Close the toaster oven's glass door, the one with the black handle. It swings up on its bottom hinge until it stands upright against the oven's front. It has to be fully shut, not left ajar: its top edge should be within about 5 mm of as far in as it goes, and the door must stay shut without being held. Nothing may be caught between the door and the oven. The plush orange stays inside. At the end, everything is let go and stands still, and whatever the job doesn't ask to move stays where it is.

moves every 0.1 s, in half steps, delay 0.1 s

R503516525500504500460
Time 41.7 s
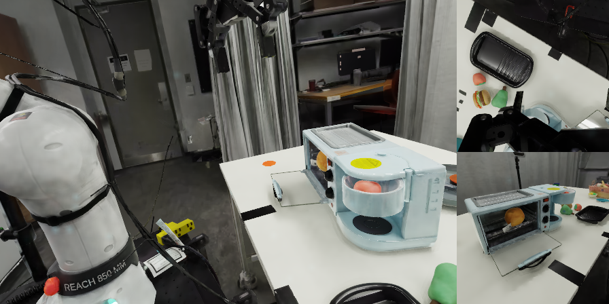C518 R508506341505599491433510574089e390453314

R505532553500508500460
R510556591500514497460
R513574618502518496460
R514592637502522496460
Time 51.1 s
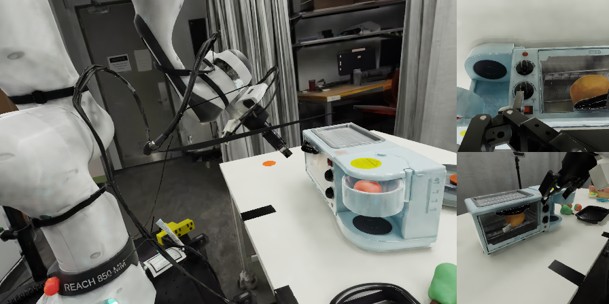C518 R535568420557582499502500600089e447439352

hold
hold
R503502498
R503502498
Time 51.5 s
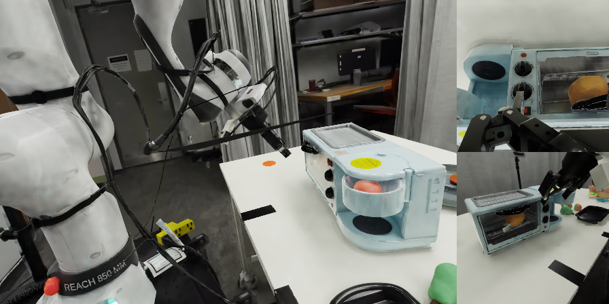C518 R535568421557582499502500600089e447439353

R503502498
R503502498
hold
hold
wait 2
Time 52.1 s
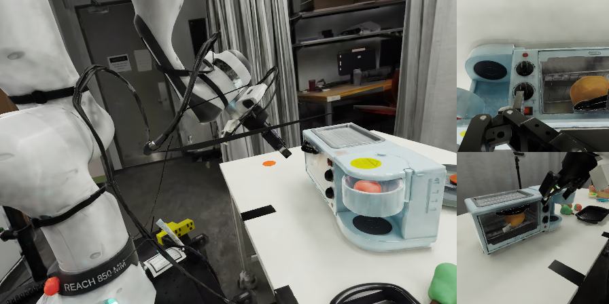C518 R535568420557582498503500600089e448439353

hold
R502498503
R502498503
R502498503
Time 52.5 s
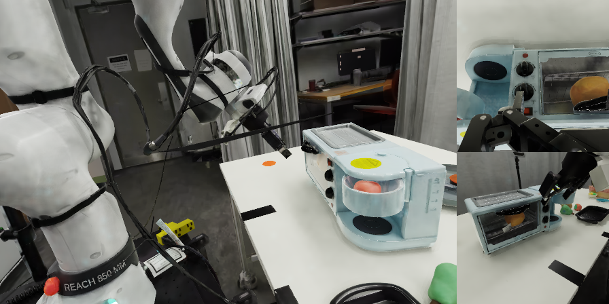C518 R535568420557582498503500600089e448439353

hold
hold
hold
hold
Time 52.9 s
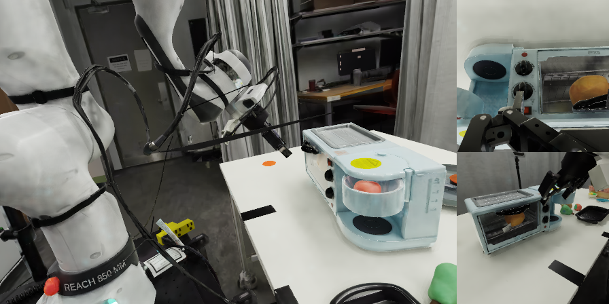C518 R535568421557582499503500600089e448439353

hold
hold
hold
hold
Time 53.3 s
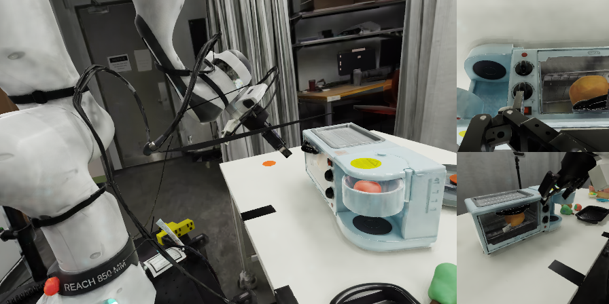C518 R535568421557582499502500600089e448439353

done
